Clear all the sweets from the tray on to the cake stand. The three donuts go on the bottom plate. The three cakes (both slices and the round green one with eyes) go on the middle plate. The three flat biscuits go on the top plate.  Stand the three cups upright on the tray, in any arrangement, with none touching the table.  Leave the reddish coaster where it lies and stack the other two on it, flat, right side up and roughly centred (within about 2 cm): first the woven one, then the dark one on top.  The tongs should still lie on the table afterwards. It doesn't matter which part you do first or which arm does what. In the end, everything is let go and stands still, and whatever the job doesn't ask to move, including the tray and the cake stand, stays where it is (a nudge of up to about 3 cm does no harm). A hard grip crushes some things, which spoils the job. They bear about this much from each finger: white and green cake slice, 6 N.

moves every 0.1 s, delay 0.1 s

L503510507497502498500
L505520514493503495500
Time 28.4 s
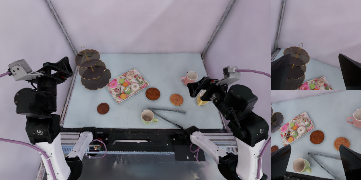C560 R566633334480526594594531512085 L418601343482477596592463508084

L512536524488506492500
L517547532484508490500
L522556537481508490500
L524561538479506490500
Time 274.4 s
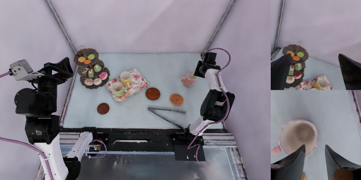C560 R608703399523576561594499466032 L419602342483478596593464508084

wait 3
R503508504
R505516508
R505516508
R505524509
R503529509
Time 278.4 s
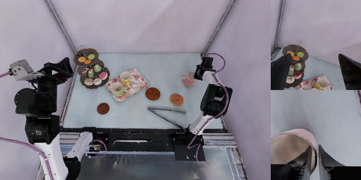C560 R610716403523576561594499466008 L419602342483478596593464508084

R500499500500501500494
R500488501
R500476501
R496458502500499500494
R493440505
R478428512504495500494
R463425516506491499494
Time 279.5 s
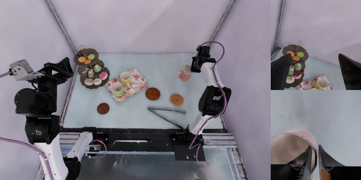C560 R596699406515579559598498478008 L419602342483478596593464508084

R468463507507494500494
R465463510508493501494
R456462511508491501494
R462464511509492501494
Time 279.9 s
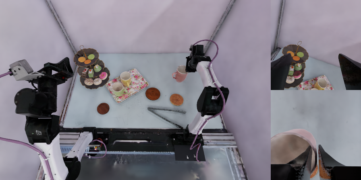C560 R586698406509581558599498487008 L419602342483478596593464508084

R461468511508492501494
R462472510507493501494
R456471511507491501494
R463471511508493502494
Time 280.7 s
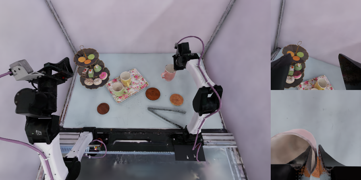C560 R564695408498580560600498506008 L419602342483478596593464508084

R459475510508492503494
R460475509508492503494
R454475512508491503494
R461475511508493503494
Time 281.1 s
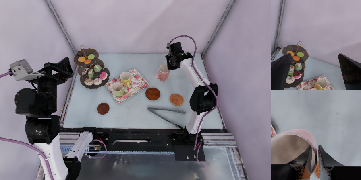C560 R553696409493580559599498515008 L419602342483478596593464508084

R458476510507492503494
R458477509507491503494
R452477511507490504494
R460477509508492504494
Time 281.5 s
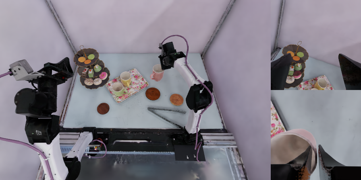C560 R542697410488580558597498524008 L419602342483478596593464508084

R457479507507491504494
R456479507507491504494
R450480510508489505494
R458478509508491505494
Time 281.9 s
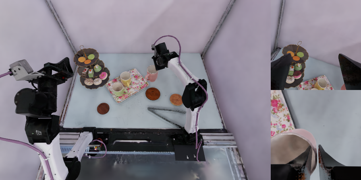C560 R531699411483581557595497532008 L419602342483478596593464508084

R457482506507491505494
R456482508508491506494
R451482510509490506494
R449492508508490506494
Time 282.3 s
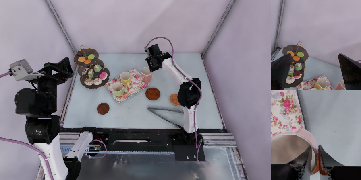C560 R521703411479582554592497540008 L419602342483478596593464508084

R452496507508490507494
R462493508509493507494
R474493509509495507494
R482495509509498507494
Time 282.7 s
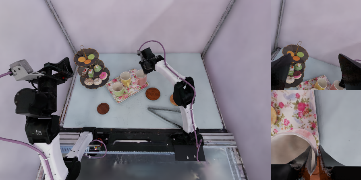C560 R511709411474581552588498548008 L419602342483478596593464508084

R487496507507498506494
R488494506507499506494
R486487508508499506494
R486485509508499507494
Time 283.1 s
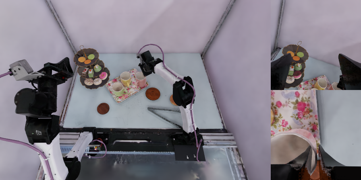C560 R510715411473581552587498549008 L419602342483478596593464508084

R487488506507499506494
R489491504506499505494
R491492502504499504494
R492495499503499503494
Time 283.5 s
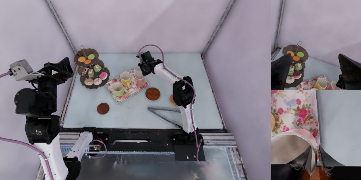C560 R509715413471578555587498549008 L419602342483478596593464508084

R493497498502499503494
R493497497502499502494
R494497496
R495497495
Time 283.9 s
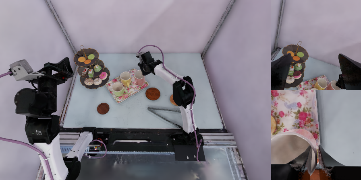C560 R508715414469576557587498549008 L419602342483478596593464508084

R495497495
R495497495
R495497495
R495497495
R495497495
R495497496
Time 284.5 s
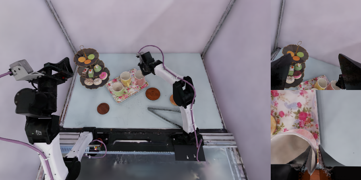C560 R508715414469576557587498549008 L419602342483478596593464508084

R495497496
R496498496
R497498497
R498498497
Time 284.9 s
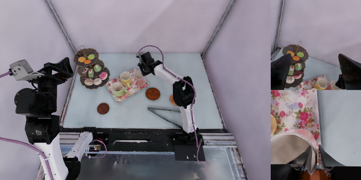C560 R508715413469576557587498549008 L419602342483478596593464508084

R498498497
R497496497499500501520
R498495497499500501520
R498487497499500501518
R500479498
R502467500
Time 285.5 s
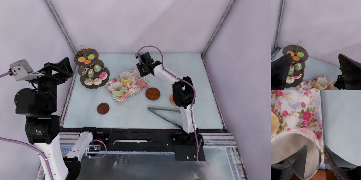C560 R506715412468576556586499551027 L419602342483478596593464508084

R502453502
R501445504 L505509504498502498500
R503448501 L511517507495505497500
R506458497 L518529511491508496500
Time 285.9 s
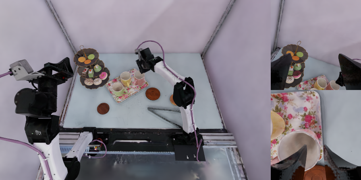C560 R505704413467574558586499551027 L420602343485478597593463506084

R509467495496502499500 L519537513487507496500
R510480494495503498500 L516537511487505497500
R519493490492507499500 L518540511486505498500
R528503486489510500500 L519543512486504500500
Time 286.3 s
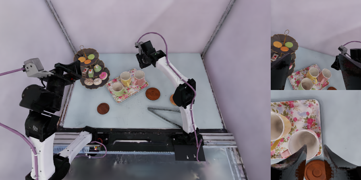C560 R506691413466573559586499550027 L428609346498487599592460497084

R537506483488514501500 L523546514485505502500
R534501485491512501500 L518537510487503502500
R539494483493514503500 L517535510488502503500
R539491482495515504500 L521536510488502505500
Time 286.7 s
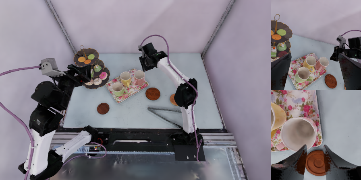C560 R512697408472580553590503543027 L436618349506497600592461494084

R544496477494517505500 L528542511487505506500
R534493487496515505500 L521536509489503506500
R533495488497515505500 L520536509490501507500
R532497487497515506500 L522535507491502507500
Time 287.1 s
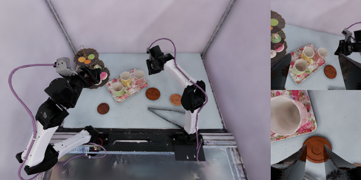C560 R523699401477584550595508531027 L444627352513507599593464491084

R539505479495517505500 L529537506491504508500
R533499485497515505500 L522532506492502507500
R532496488498515506500 L522531507493502507500
R532497487498515506500 L523531506493502508500
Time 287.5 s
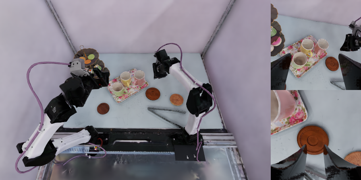C560 R532703394481586547598512518027 L453635353518515597594470488084

R537503480496517506500 L528534504493504508500
R532500485497515505500 L523527504495503507500
R532499486497515505500 L523529505495502507500
R532500486497515506500 L524528505496502506500
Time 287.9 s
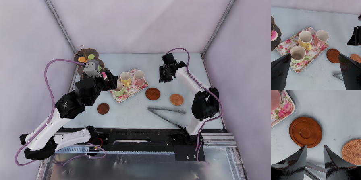C560 R542706388484588545599516505027 L462644355522524595596477484084

R538506480495517506500 L530531505495503507500
R533503484496514505500 L522524504497502505500
R531502485496514505500 L522525505497502505500
R531502485496514505500 L522527506497502505500
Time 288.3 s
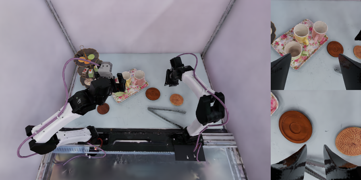C560 R551709382486589542598519490027 L472652356525531592597484479084

R536507480494516505500 L528530506496503507500
R530504484495514504500 L523526505496502506500
R529503484495514505500 L523527506496503506500
R528505481494514505500 L523527506496503505500
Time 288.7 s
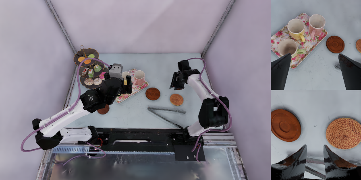C560 R561711377488591540595522477027 L480660357526537589597490476084

R533509475492516506500 L528532507495504505500
R528506481494514504500 L524528505496504505500
R525506480494513505500 L525530505495504505495
R523508477493513506500 L525528506495505504495
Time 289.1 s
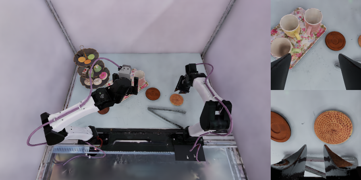C560 R569715372490592537590525464027 L488668360526543587596494474083

R526512472492515507500 L530531509495505504494
R523509478493513505500 L524525507496505503494
R517510480494512505500 L525523508496505503494
R514512482494511505500 L526520509496505502494
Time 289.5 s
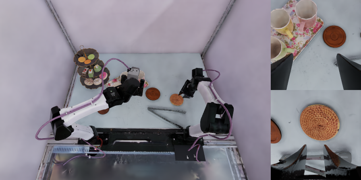C560 R576719366490594534583526452027 L495678362527549583595498470075

R515517479493513506500 L531523512495506503494
R514511485495511505500 L525516511496505502494
R510510491497509504500 L527512511497506501494
R505510496499506503500 L530508512498506500494
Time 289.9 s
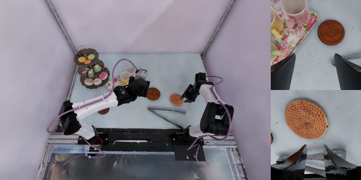C560 R580724360489595529577526442027 L504688364528557578594501466067

R503514497499505502500 L536510515497507500494
R503510497499505502500 L528510513498505500494
R504505500500504502500 L528512512497506501494
R504500501500504501500 L529510513498506501494
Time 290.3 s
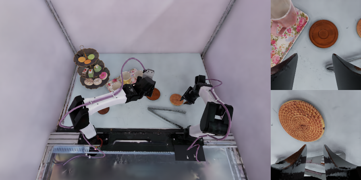C560 R580728358488595529576527441027 L513694367531561573592501461059

R504499500499503501500 L537509516498507500494
R503499499498503501500 L527509513498505500494
R503499498498503501500 L527512511498506501494
R503499498498503501500 L529510512498506500494
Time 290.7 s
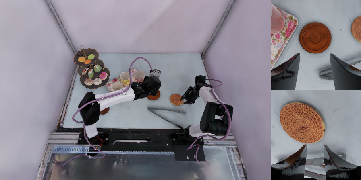C560 R580728359488595530575528441027 L523700370533564569590501456051

R503499498498503501500 L537509515498507500494
R503499498498503501500 L529508511498506500494
R503499498498503501500 L528512509498507501494
R503499498498502501500 L528513507498507501494
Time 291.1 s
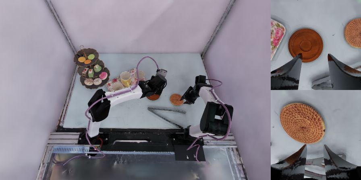C560 R580728359489595530575528440027 L533706374537566566587500451043

R502499497498502501500 L536513510498508500494
R500499497 L527512507498506501494
R499499498 L526516505498507501494
R499499497 L526517503498507501494
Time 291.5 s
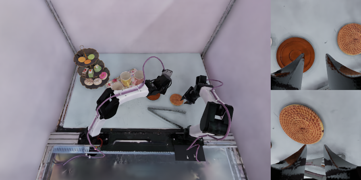C560 R581728359489595530574528439027 L542711377540567562585498447034

R499499497 L534517504498508501494
R499499497 L527514502499507501494
R499499497 L523516499498507502494
R499499497 L516515496498507502494
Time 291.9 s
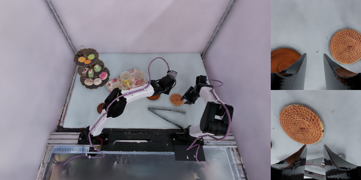C560 R581728359489595530573528438027 L551718379544568559582497443026

R500499498 L518510498499506501494
L516510498500506501494
L513508498500505501494
R501499502 L510507497500504501494
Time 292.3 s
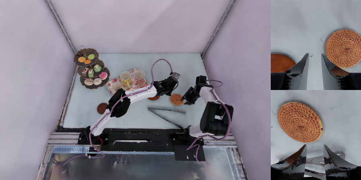C560 R581728358488595529573528438027 L556723379546569556580497439018

R501499502 L508504498500503500494
R501499503 L507503499500503500495
R501499503 L506503499501503499495
R501499503 L507503500501503499495
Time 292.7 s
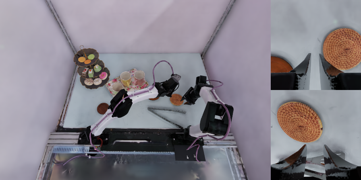C560 R581728358488595528573528438027 L558726378546570555578497438010

R501499502 L508503500
R501499503 L506504499
R501499503 L505503499
R501499503 L504498500
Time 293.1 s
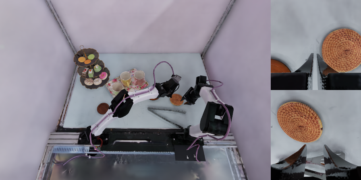C560 R581728358488595528573528438027 L559728378546570554578497437002

R501498503 L504494501
R501498503 L504494501
R501498503 L503494501
R501498503 L504494501
R501498503 L503494501
R500498502 L503494501
L503494501
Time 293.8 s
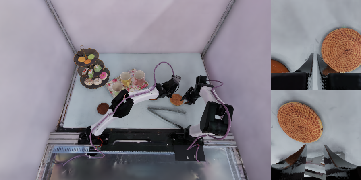C560 R581728358488595528573528438027 L559729378547570554578497437002

L503494501
L503494501
L503494501
L503494501
L503495501
L502495501
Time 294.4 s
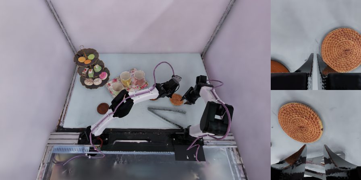C560 R581728358488595529573528438027 L559728378547570554577497436002

L502496501
L501497501
L501496500
L501497500
L501497500
L501497501
L501497500
L501497500
L501497500
L501497500
R501504503 L504502503
R501509506 L506508505
R502514506 L506514505
R502518507 L503521504
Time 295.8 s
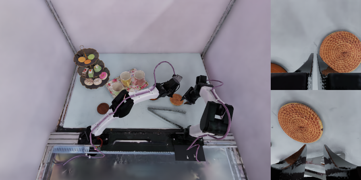C560 R581729359488595528573528438027 L561728379549568555577496436002

R502517506 L500521502
R501517503 L499518502
R500518499 L498516501
R499519496 L497517501
